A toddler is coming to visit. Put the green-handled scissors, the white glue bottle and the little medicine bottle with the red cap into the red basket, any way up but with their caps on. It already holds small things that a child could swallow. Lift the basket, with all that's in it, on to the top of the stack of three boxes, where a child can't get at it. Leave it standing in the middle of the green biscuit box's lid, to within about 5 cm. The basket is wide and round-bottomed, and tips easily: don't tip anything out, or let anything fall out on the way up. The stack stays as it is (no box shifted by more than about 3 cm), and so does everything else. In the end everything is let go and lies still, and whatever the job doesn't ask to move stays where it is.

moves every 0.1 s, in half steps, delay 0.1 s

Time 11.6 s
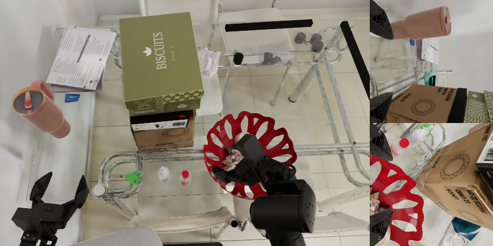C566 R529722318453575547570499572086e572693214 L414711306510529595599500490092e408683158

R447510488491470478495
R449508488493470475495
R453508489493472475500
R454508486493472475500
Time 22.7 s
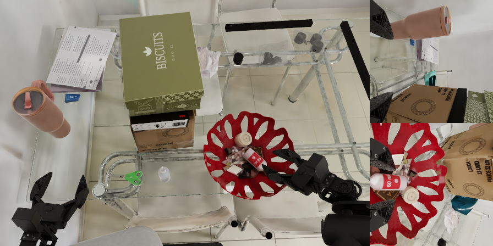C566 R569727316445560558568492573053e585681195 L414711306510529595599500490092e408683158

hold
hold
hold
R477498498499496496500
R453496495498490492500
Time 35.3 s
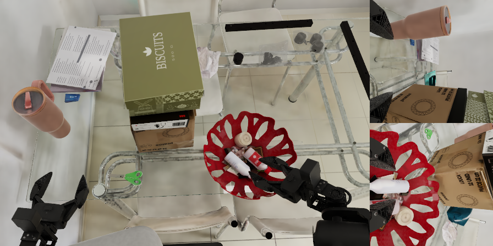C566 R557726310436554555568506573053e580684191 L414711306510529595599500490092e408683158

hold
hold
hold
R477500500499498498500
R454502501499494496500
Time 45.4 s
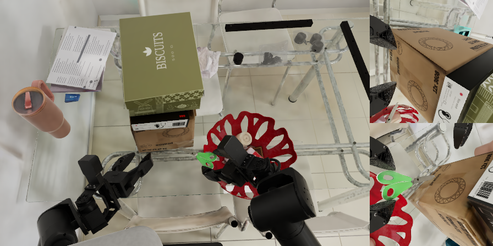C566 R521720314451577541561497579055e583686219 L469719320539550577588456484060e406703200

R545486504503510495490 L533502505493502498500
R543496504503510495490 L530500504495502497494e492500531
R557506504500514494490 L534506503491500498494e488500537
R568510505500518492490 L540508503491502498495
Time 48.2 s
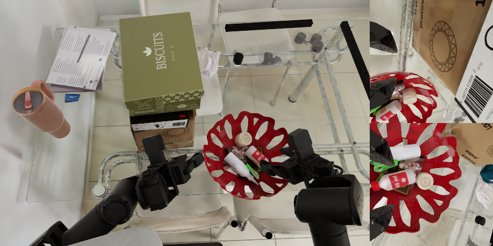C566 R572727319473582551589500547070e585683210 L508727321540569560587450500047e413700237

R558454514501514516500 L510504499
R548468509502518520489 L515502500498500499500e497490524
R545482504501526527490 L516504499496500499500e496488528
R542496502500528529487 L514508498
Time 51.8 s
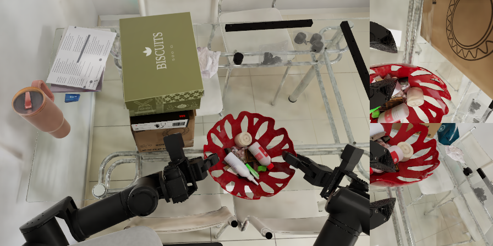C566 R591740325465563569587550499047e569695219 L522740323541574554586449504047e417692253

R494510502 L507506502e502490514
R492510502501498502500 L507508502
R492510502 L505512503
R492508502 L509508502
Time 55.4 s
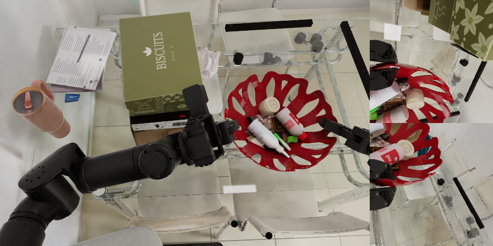C566 R602691337465563569586551498006e597664229 L536691334541575552586449505006e428660278

R494394535 L497392540
R483394534 L488394539e490412524
R474392533502500499496 L480392539
R462396534 L467396543503502497494
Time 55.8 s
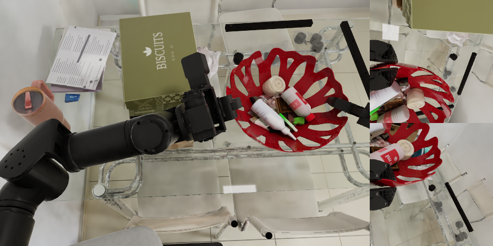C566 R601672343465564569586550497006e602650235 L534671341541575552587450504006e427642284

R453400532504500501496 L458400541
R442406531e509440508 L447406540501502498494e462430507
R436412531502500501496e507440504 L443410540e457428504
R428424525 L433418540
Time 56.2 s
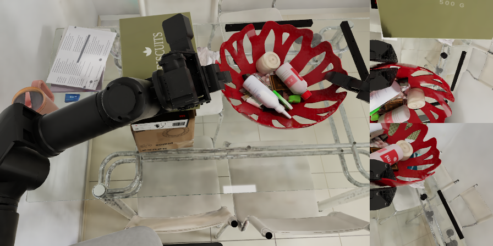C566 R591653350466562570586551496006e603639241 L525653349542575551586450502006e421630285

R420434525 L426428540
R421442523502498499496 L427438536501500498495
R426452519 L434450532e456462492
R434460515502498499496 L439460528e460464493
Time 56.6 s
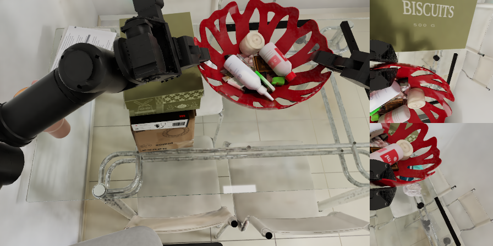C566 R578641355468563570586551494006e601634246 L511641355543575551586450501006e413622285

R432464516e490496517 L437464529504500499495
R428468517 L433468528
R427472515502498499496 L434470525
R427474515 L434474525499500498495
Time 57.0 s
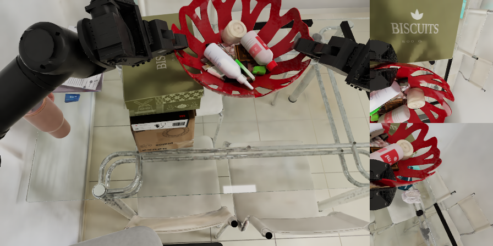C566 R565636359468563571586551493006e599633251 L499636359543574551587450499006e405617283

R425476514 L433476526
R427478513 L434478525
R427480513504498501496 L432482524
R423484514 L430486524501500498495
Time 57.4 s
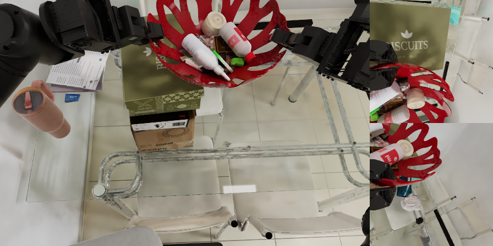C566 R552633363469563571586551493006e595634256 L485633364543575550587450499006e400616282

R422486512 L430488524
R424490512502498499496 L431490522e482508497
R422490512 L429492523e484508496
R424494512 L433496521499500496495
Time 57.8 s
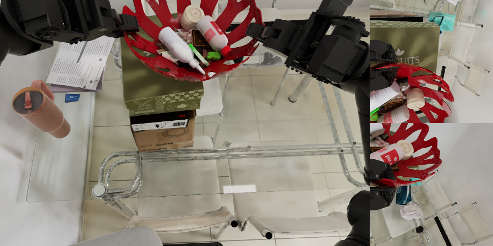C566 R538632366469563572586551492006e590636262 L471632368544574551587451498006e395616280

R428496510502498499496 L435500521
R434498509 L441500519
R444498508e486492515 L451500516
R461496503e495486506 L468498511
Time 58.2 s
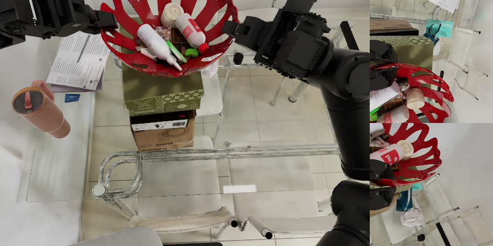C566 R526634369470563572586551492006e585638267 L459633371544575550587450498006e393616280

R471500500 L479504508501500498495
R475506501 L483508507
R475508501 L481512506
R477506500 L485510504
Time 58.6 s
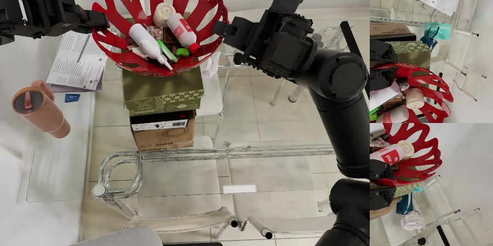C566 R521635370470563572586551492006e584637268 L454635373544574550586450497006e392616279

R481504499 L488508503e501512504
R487504498 L493508504e503514503
R491504496e508492493 L499508502
R493504496e510492493 L500506500
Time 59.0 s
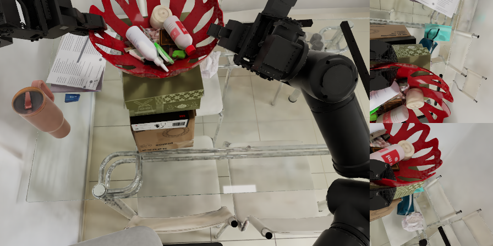C566 R519638371469563572586551492006e584638269 L452637374544574550587450498006e391618279

R494502495 L502506499
R493502498 L500506500
R493500498 L500504500
R495498497
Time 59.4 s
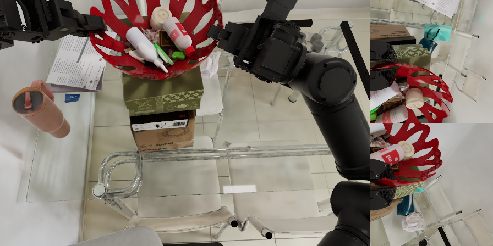C566 R519639371469562572586551492006e585638267 L452638374545574551586450498006e390619279

R495498497
R494500495
R494500495
R495498497
R495498497
R495498497
R495500497500500500540 L502504499500502500540
R495500497500500500540 L502504499500502500540
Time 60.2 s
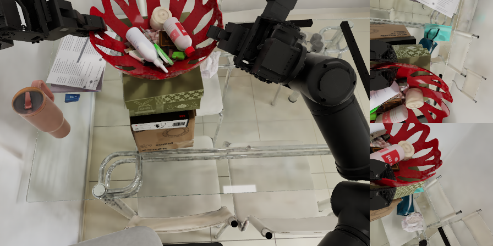C566 R519639370469562572586551493009e585638267 L452638373545574550586449497009e390619279

R498500501500500500534 L498502501500500500533
R505500503500502500516 L496502501500500500515
R504500501500502500506
hold
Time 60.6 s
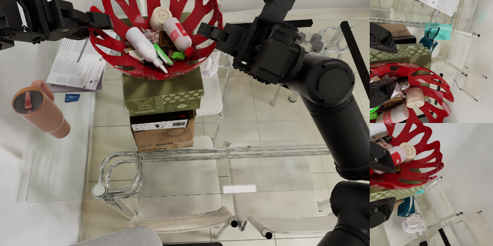C566 R518639370468562572586551493045e585638267 L453638373545574550586449497045e390619279

hold
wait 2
R510482491 L488482495
R520466482 L478464490
R530442473 L465440487
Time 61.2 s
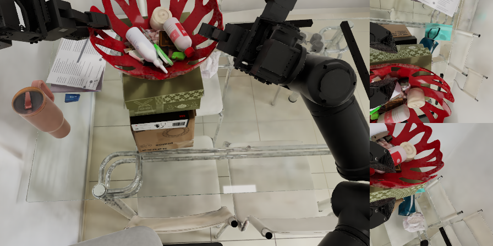C566 R519637369469563572586551492046e586637267 L451637373546574550586449497045e390618279

R534432467 L460430483
R537426464 L457424481
R537426464 L455426482
R533438472e519458480 L463438486
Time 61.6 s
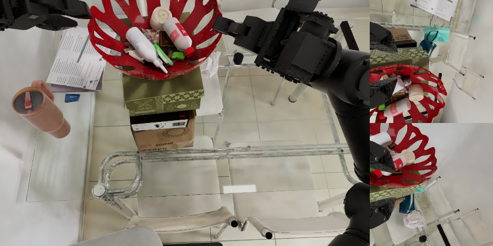C566 R526625361469563571586551493046e589632264 L443623369546574550586449497045e390611277

R527448478e517460480 L473448487
R515474487 L490472493
R503492497 L499490498
hold
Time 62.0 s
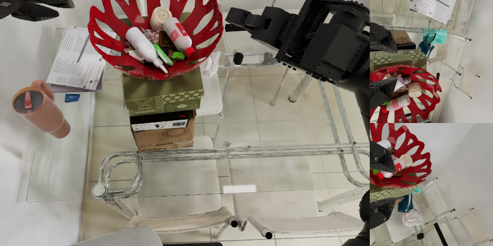C566 R530616358469562572586551493046e591626261 L438615367546573550586449497045e391606276

hold
hold
hold
hold
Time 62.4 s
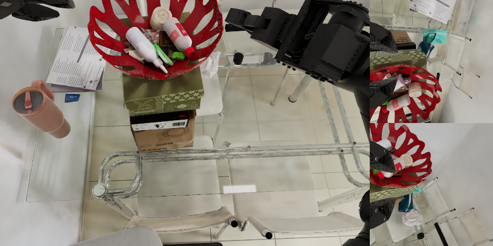C566 R530616358469562572586551493046e591626261 L438615367545574550586449497045e391606276

hold
hold
hold
hold
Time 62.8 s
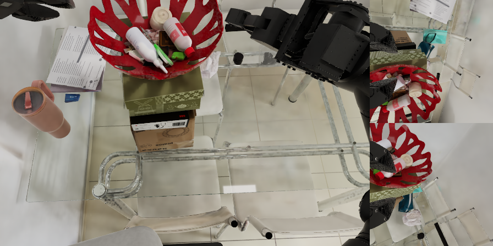C566 R530617358469562572586551493046e591626261 L439615366545574550586449497045e391606276

hold
hold
hold
hold
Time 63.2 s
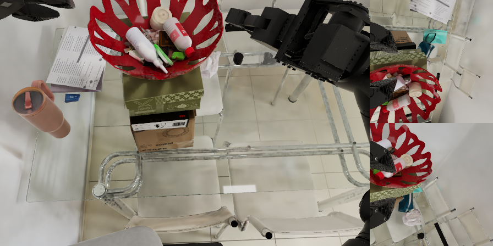C566 R530617358469562572586551493046e591626261 L439615366545574550586449497045e391606276

done
